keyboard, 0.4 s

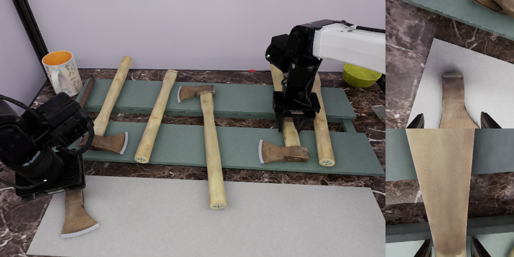R 244 516 527, 5 100 -3, 99 -5 -13, 43. L -262 478 328, -10 94 33, 96 1 28, 58. Camera 562, -1 70 71, 100 1 0

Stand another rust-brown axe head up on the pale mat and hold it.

R> a9 r58 w13 i6 j1
